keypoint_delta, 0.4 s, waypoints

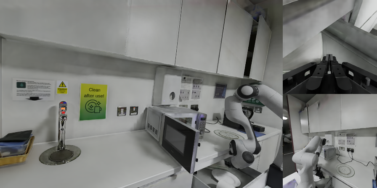R 801 635 1071, 22 65 72, 96 0 -29, 1. Camera 489, 1 10 100, 100 -10 0

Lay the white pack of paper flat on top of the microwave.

R509468480438496512516496505
